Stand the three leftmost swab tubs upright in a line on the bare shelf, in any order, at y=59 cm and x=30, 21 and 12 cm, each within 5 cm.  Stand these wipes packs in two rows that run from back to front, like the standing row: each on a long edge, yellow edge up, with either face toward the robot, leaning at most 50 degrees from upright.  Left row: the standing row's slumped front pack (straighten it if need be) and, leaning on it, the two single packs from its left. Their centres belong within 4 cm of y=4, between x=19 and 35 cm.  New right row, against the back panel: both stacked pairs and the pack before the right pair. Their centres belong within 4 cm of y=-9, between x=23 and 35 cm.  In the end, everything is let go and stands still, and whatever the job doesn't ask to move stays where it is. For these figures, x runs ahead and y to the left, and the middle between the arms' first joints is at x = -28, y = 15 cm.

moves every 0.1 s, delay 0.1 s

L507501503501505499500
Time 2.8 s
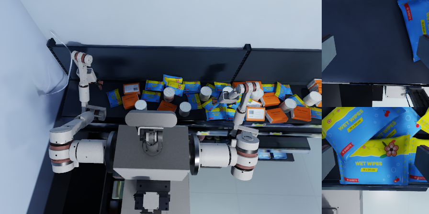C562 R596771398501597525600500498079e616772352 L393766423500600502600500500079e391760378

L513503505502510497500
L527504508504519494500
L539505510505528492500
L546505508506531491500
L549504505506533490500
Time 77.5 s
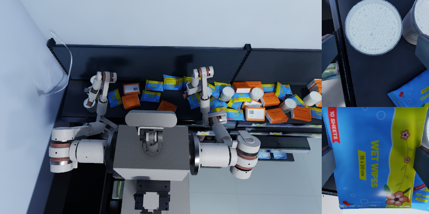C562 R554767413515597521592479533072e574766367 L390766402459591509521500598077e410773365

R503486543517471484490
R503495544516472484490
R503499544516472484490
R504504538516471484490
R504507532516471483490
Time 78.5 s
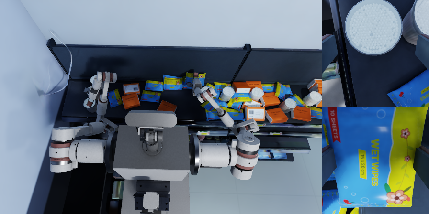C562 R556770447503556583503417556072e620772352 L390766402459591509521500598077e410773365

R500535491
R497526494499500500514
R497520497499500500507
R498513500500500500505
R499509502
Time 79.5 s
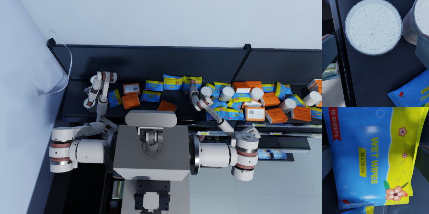C562 R554785446502554584501416554080e623778341 L390766402459591509521500598077e410773365

R500502499
R500503499
R500502500
hold
R500503499
R500502499
R500502499
R500503499
R496499499502500500500
R491496498506500500500
R486498497504500500500
R482501496501500500500
R491499492502500501500
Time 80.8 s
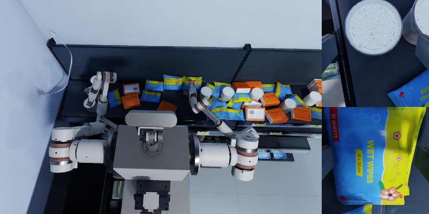C562 R551784445504550587501413550080e622779339 L390766402459591509521500598077e410773365

R503498487
R515498493503500500500
R523497501505500500500
R516500506e511500489
R506502510e498502498
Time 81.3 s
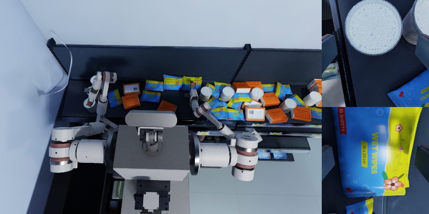C562 R555783443503545589501411545079e625779335 L390766402459591509521500598077e410773365

R500501510
R500500510
R500498501496500500500
R500496492493500500500
R499490488490500500500
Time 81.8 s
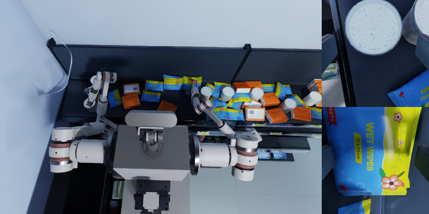C562 R556784445503549587501413549079e624779337 L390766402459591509521500598077e410773365

R499486485488500500500
R498484489490500501500e484496519
R499487492492500501500e485497515
R499493496496500501500
R499497500
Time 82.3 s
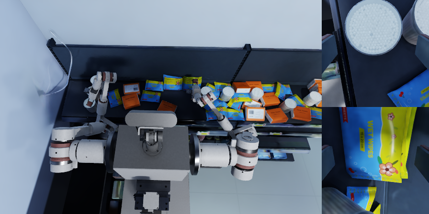C562 R556778439503564576502423564079e618777346 L390766402459591509521500598077e410773365

hold
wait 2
L506500502498505500500
L512500503496511499500
L524500507492522499500
L534499510489531499500
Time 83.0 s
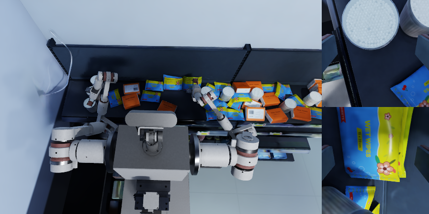C562 R556777439503565576502424565079e617776347 L394766403461591510534505594077e411772366

L538498511489534498500
L539498512488535498500
L539499512487535498500
L540499512488535498500e520489507
L540498512488535498500e519488507
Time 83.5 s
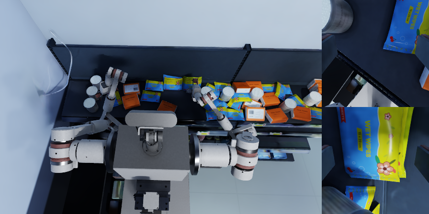C562 R556777439503565576502424565079e617776347 L415766409471595510585521549077e419767370

L540498512487535498500
L540500512488536498500
L540502512490536498500
L539507511492536498500
L539510511493537497500e492493509
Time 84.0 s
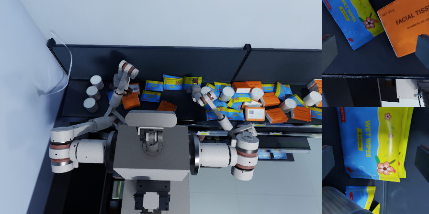C562 R556777439503565576502424565079e617776347 L438767414480598506595521477077e426761374

L539513511494537497500e485493512
L537514512495537498500
L537515512495537498500
L537516512496536497500
L537515512496536497500e482483518
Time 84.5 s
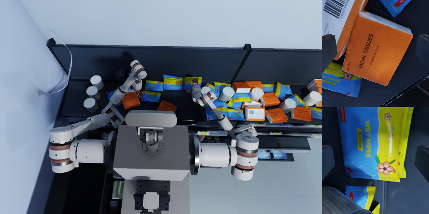C562 R556777439503565576502424565079e617776347 L461775420491599506554510416077e422757379

L537515511495537497500e482478521
L534514512496535498500
L534514512496533498500
L524510508497524498500
L514505505498514499500e497485510
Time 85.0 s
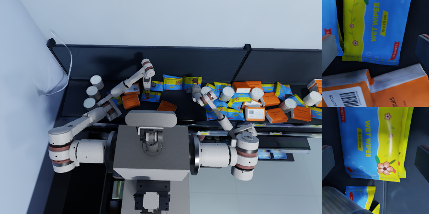C562 R556777439503565576502424565079e617776347 L480783426499600501490501400077e418748386

L507502503499507500500e496489507
hold
hold
hold
L498507500500498500500
L496514500500497500500
